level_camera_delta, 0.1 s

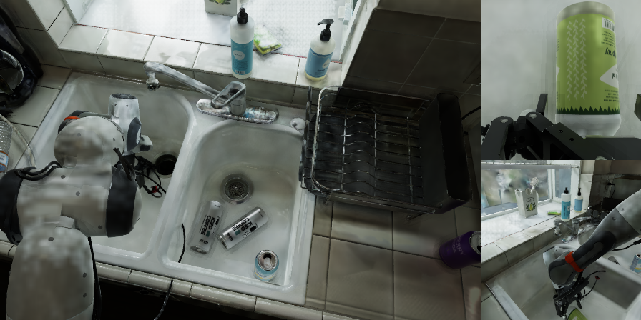R -399 1030 429, -19 84 -50, -94 0 35, 88. Camera 828, 0 88 47, 100 0 0

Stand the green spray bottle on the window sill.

R496516492502501499500
